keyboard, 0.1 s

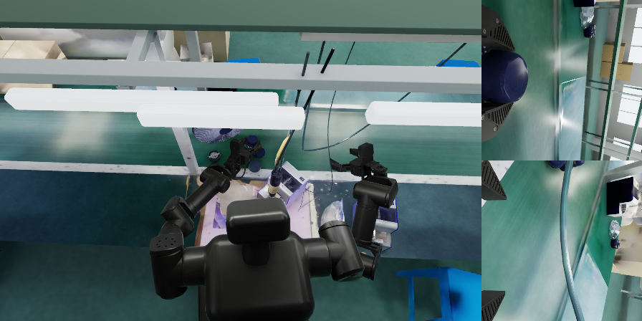R 440 1047 654, -35 57 74, 90 -2 44, 108. L 49 1142 801, 41 34 85, 91 -13 -39, 66. Camera 1204, -1 86 51, 100 1 0

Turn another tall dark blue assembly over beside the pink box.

L> r1 w1 x16
